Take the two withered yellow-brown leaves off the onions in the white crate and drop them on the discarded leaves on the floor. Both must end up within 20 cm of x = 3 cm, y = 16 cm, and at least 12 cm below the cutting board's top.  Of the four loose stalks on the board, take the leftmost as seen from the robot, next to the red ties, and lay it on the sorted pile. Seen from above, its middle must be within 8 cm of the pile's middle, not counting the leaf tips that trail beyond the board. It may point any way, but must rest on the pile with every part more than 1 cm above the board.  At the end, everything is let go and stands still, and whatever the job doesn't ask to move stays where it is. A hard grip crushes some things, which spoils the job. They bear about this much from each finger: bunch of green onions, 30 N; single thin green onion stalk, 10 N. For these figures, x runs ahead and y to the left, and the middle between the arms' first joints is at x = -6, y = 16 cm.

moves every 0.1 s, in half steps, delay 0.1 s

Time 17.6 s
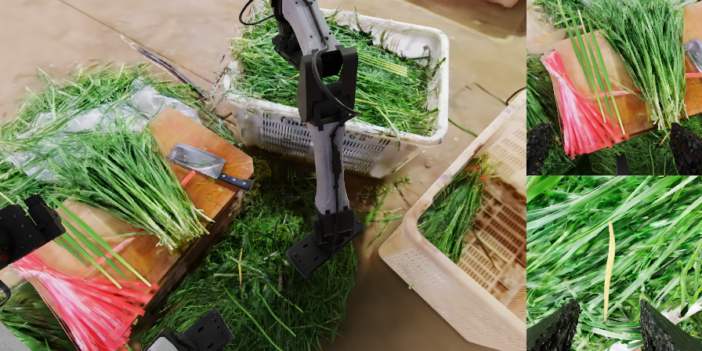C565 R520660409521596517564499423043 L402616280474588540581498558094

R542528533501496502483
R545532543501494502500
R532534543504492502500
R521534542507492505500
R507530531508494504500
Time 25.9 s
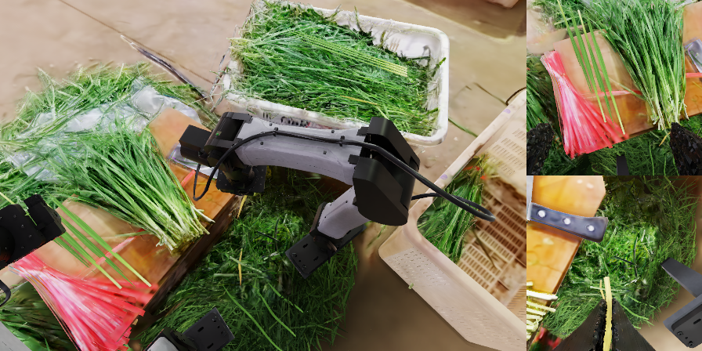C565 R486668314506599508599495490007 L402616280474588540581498558094

R487576362483482511500
R489572371484486512500
R486558396486496511500
R485546414487504510500
R485526446491510507500
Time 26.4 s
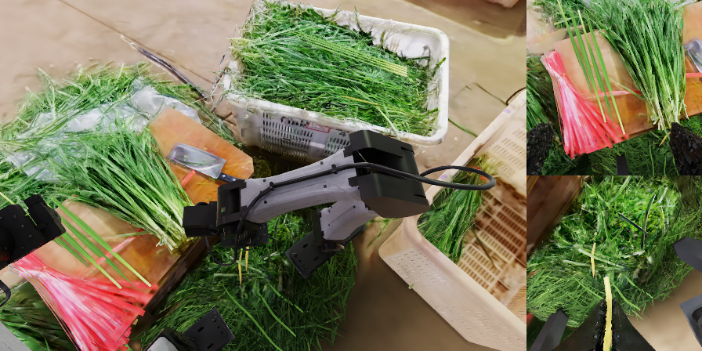C565 R486682290502600504600498508007 L402616280474588540581498558094

R491518466491510502500
R498514481493510498540
R504514486492506493540
R507514487492504493527
R510514487494502492505
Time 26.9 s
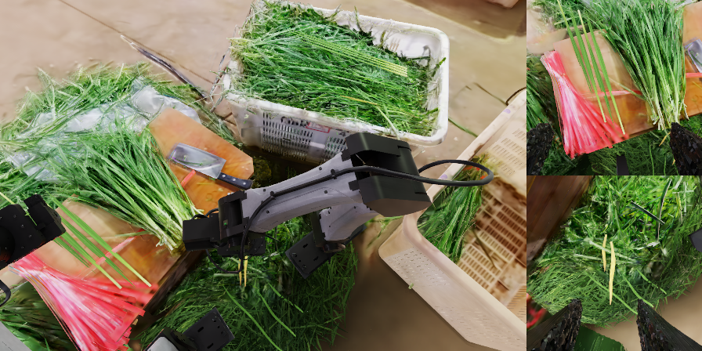C565 R484683286497600502600503504047 L402616280474588540581498558094

R508510488495502494500
R507506492496500495500
R503502495
hold
hold
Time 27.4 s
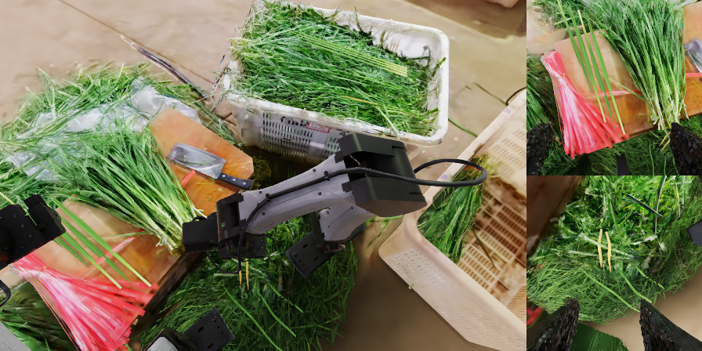C565 R484685285500600500600500503050 L402616280474588540581498558094

hold
hold
R500478528503492500506 L481522508498496497500
R498454555506486501506 L460544517496492495500
R495420593510476503512 L431578529491488492487
R490386618512468506509 L409602540490484490487
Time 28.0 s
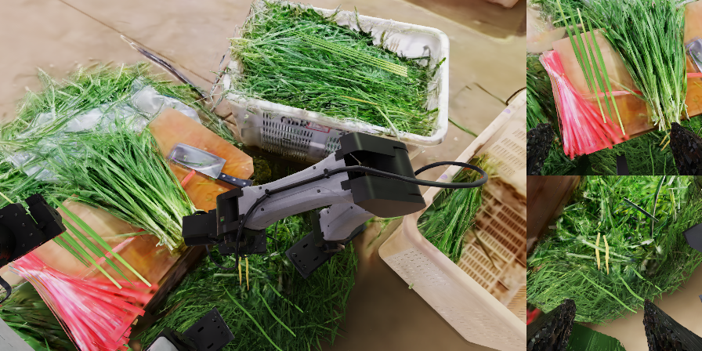C565 R485683288501600499600499504058 L401620282475589539581497558091

R496370636516458508514 L391612543490478490478
R512370644520452502510 L384612544492476493485
R538378644520446497514 L381608544492474496478
R551384641521444494509 L383610542492474496485
R565394632521444494513 L382610541491474495477
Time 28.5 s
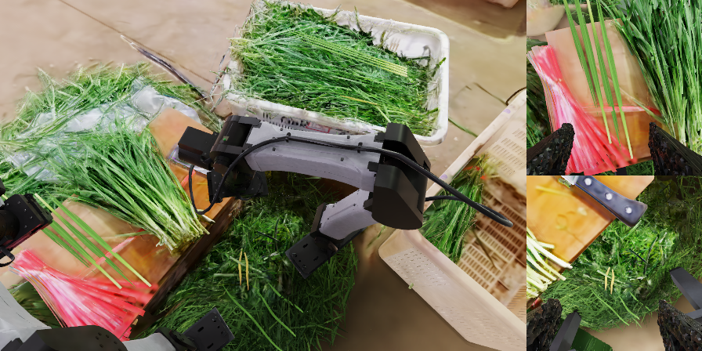C565 R482662316493600506598506518080 L383643290482594528575495566057

R569404622519446492508 L379606541489474496485
R565424597517450492508 L376596543492474499480
R554438574515456493500 L377594542493474501487
R535464544509466493500 L389588535492474499493
R520478522506474495500 L397586528490476497500
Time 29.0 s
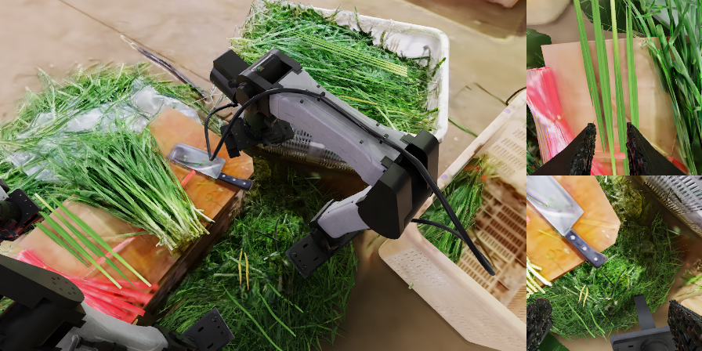C565 R492647337491599513593504537094 L363667299486598518566496575027

R509482511505482496500 L418570519492478496500
R505482509506490498500 L438556509492482496500
R503482510506494501500 L468534495491486495500
R502482512506496501500 L486518486492490496500
R503484510506498501500 L501510479492492493500
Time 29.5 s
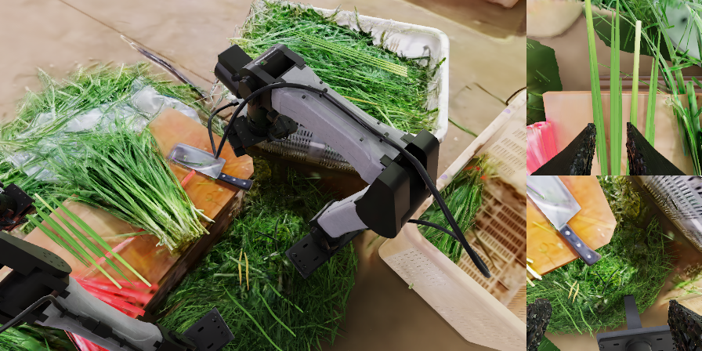C565 R494647338492599512589502545094 L348678307484598515560497580027

R503490507 L504510476492492493500
R504496505 L504510476492492493500
R502498503 L503510478492492493500
L502510480493494495500
L501508489495496497500
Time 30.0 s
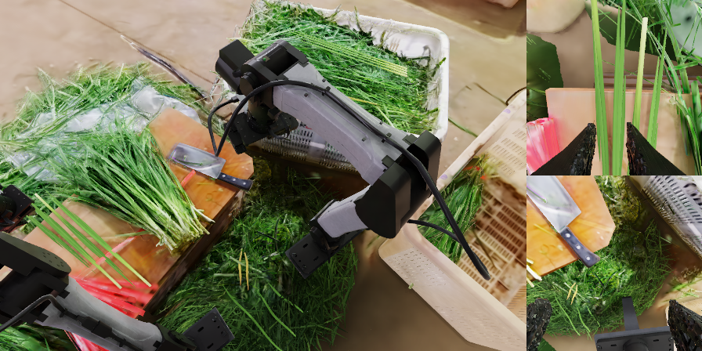C565 R494645339492599514589501546094 L348679305485598514558498582027

L502510493
L503508500
hold
hold
hold
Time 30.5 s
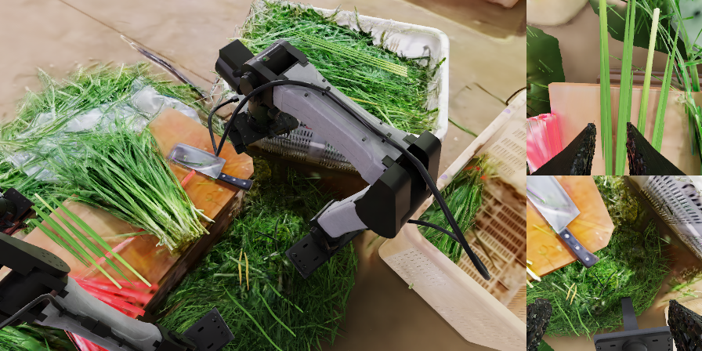C565 R494645339492599514589500546094 L348680303487598511556499583027

L500498503
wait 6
L491520502
L482544499
L478566497
L475580497
L478572495
L483560495
L488546497
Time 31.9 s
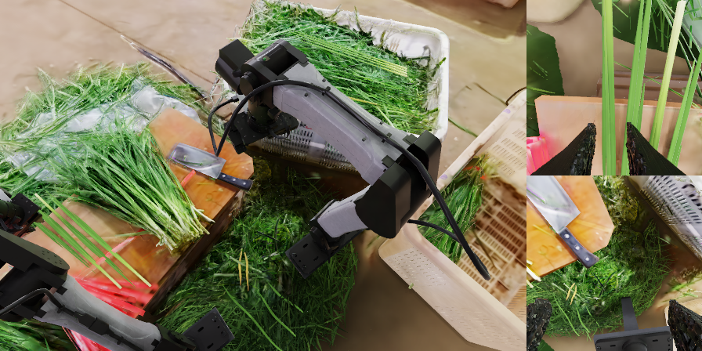C565 R494645339492599514589500546094 L346690303488599510555498583027

L490542497
L493534498
L495530497
L496524495
L498522494
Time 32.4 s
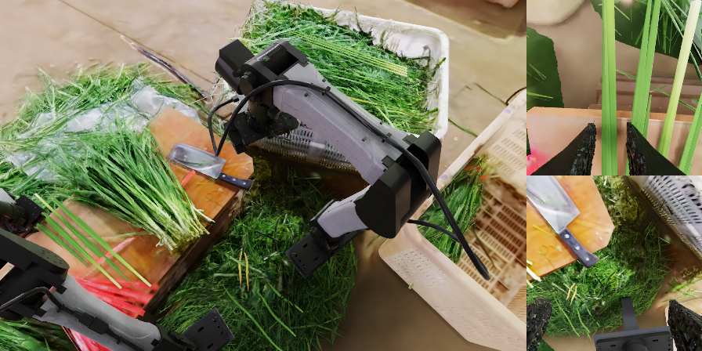C565 R494645339492599514589501546094 L345693304487599511555498583027

L498522494
L498522494
L498518494
L499518496
L499518496
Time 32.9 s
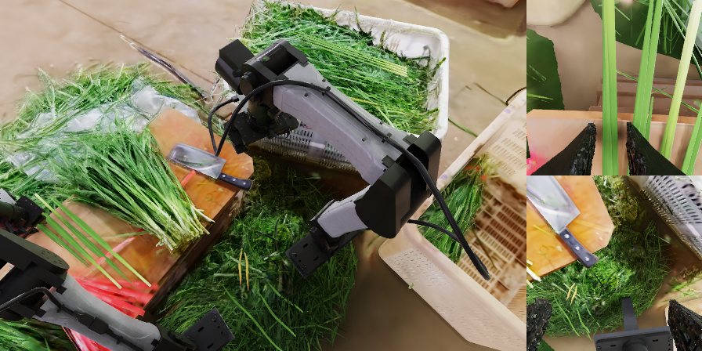C565 R494645339492599514589501546094 L345693304486598511556499583027

L499516496
L499518496
L499518496
L499516496
L499518496
L499518496
L499518496
L499516496
L499512496499498498482
L501510494499498498482
L502510496500498497491
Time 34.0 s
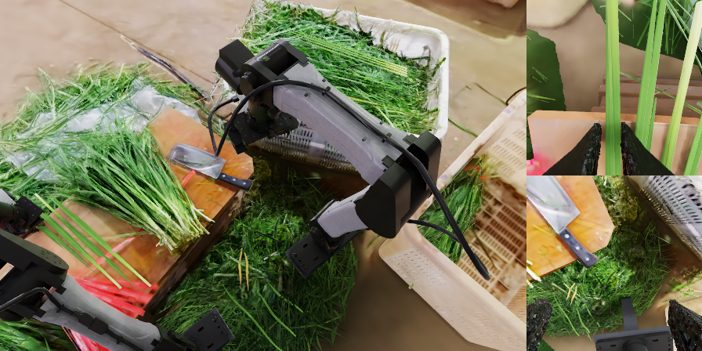C565 R494645339492599514589501546094 L345693303485598510556499583014

L506510498
L507510499
L506510498
L506502498
L506494498
L506476498
L507460499
L510434500
L510410503
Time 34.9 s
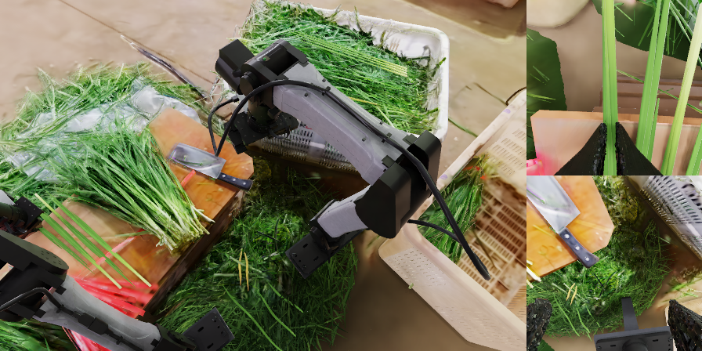C565 R494645339492599514589501546094 L344693303486598510556500583010

L510418503
L511434501
L514452499
L512452503
L508452504
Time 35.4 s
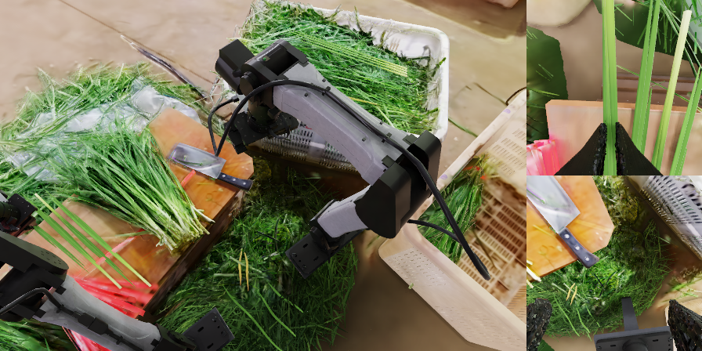C565 R494645339492599514589501546094 L345688302487599509556500583010

L505454506
L503462507
L503466507
L499472506504500505500
L497480505
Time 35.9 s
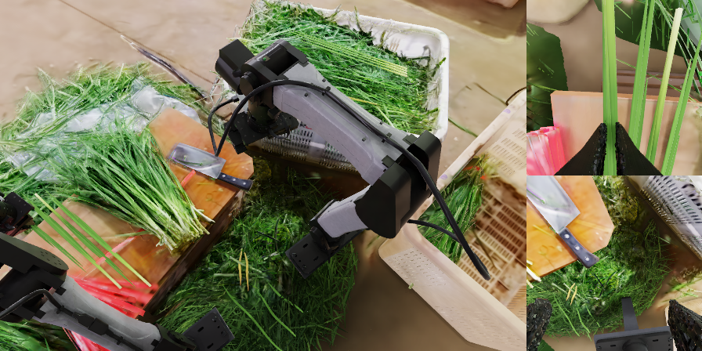C565 R494645339492599514589501546094 L346684302488599509556499583010

L497494502
L498504501
L500508500
L500506500
L500506500
L500506500
L500506500
L500506500
L500506500
L500506500
L523486510
L546466519499504498500
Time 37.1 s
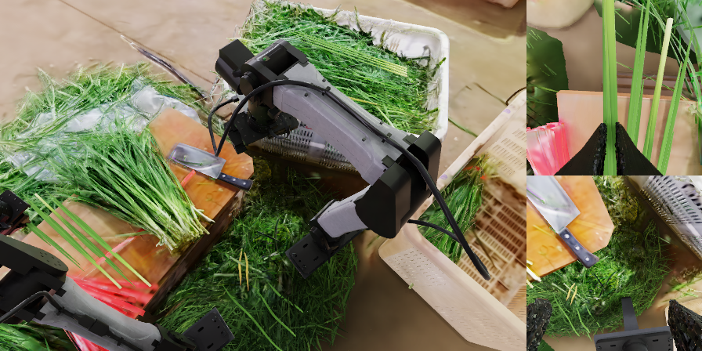C565 R494645339492599514589501546094 L345681302486598511555499583010

L581440538498508497500
L607416550498510497500
L629420556498510497500
L641440549493508495500
L647472544491506492500
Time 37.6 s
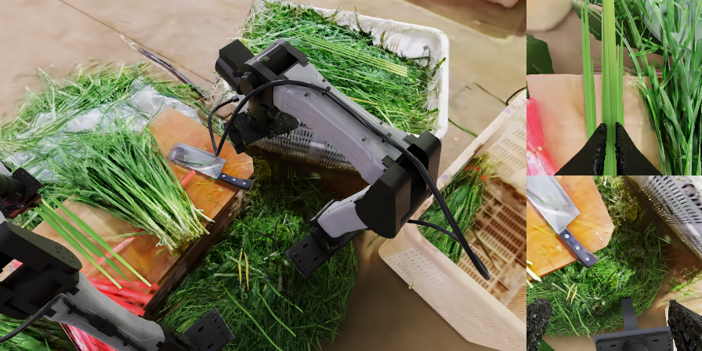C565 R494645339492599514589501546094 L361669313486598514561497579010

L643494544489504493500
L640508544489502493500
L636508545489502496500
L619520540492500499500
L603532533493500501500
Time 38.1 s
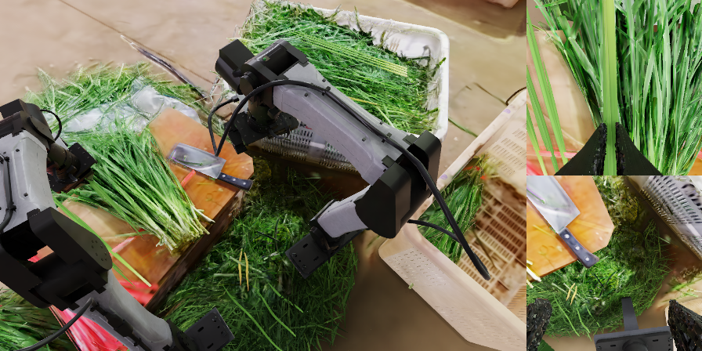C565 R494645339492599514589501546094 L391667326492599512567496574010

L565544517494498502500
L529546510497496505500
L502538509501496507500
L491532507502498509500
L486522508502498509500
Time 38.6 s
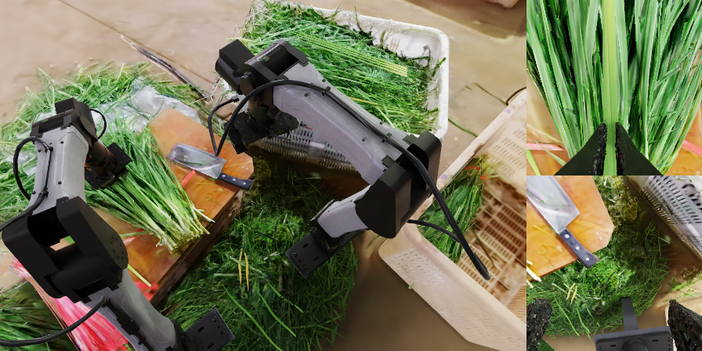C565 R494645339492599514589501546094 L405675329495600507568498573010

L485514507501498507500
L487508506501498507500
L487508503499498506500
L488508502499500506500
L488508502499500506500
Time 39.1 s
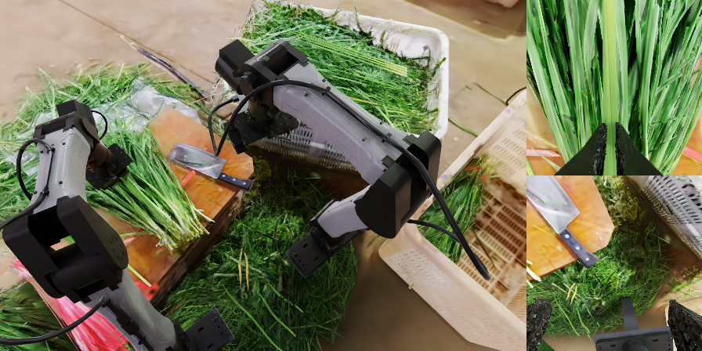C565 R494645339492599514589501546094 L404676329494599509568497574010

L491508502
L494508499
L498508497
L499510496
L500508497
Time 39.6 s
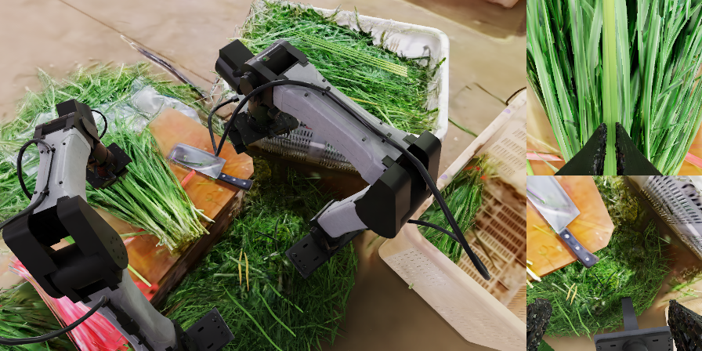C565 R494645339492599514589501546094 L403676330492599509567499574010

L502506499
L502504499
L500504500
L502504499
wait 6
L500502500500500500520
L500502500500500500520
L500502500500500500512
